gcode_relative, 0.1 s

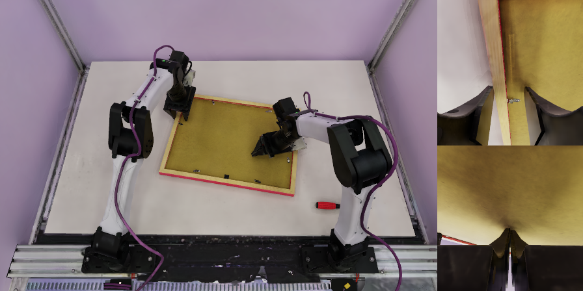R 340 -96 24, 11 36 -93, -93 -28 -22, 0. L 493 164 27, 20 -8 -98, -22 -97 4, 39. Camera -178 16 968, 50 1 -86, 0 -100 -1

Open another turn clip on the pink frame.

T2 G91 G1 X-1.7 Y0.4 Z-0.8 A-0.3 B0.2 C0.1 S17.3
